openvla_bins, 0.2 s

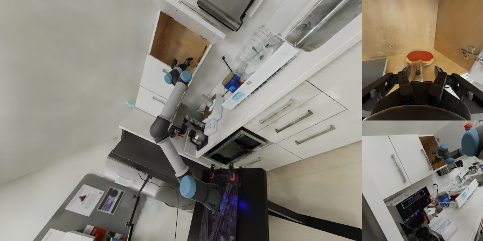R 78 -511 1010, 61 -67 42, 31 -28 -91, 58. Camera 571, -88 -44 -16

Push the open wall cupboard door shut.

108 136 105 124 131 140 175
